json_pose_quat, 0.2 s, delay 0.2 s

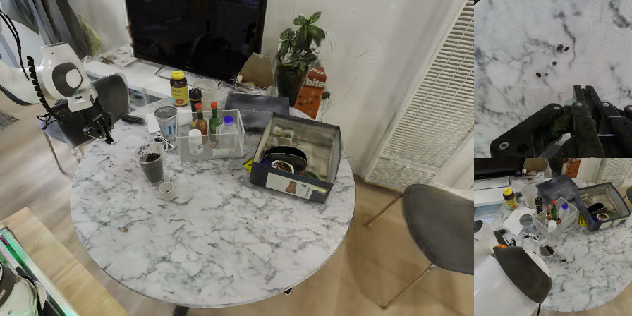R 460 340 86, 5 -17 -98, 98 20 1, 8. Camera 131 -473 735, 59 41 -70, 59 -81 3
{"arm": {"position": [0.460, 0.340, 0.086], "rotation": [0.072, 0.630, 0.771, -0.051], "gripper": 0.008}}

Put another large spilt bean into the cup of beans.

{"arm": {"position": [0.465, 0.260, 0.152], "rotation": [0.047, 0.570, 0.819, -0.044], "gripper": 0.000}}
